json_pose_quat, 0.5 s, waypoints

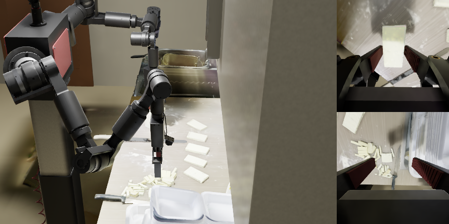R 441 -431 143, 1 2 -100, 1 -100 -2, 86. L 385 127 71, 1 0 -100, 76 -65 0, 53. Camera 537 -1775 1111, -4 88 -48, 100 5 0
{"right": {"position": [0.441, -0.431, 0.143], "rotation": [0.008, -1.000, -0.004, -0.005], "gripper": 0.086}, "left": {"position": [0.385, 0.127, 0.071], "rotation": [0.001, -0.907, -0.421, -0.003], "gripper": 0.053}}

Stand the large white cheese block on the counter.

{"right": {"position": [0.441, -0.432, 0.143]}, "left": {"position": [0.385, 0.126, 0.080], "gripper": 0.062}}
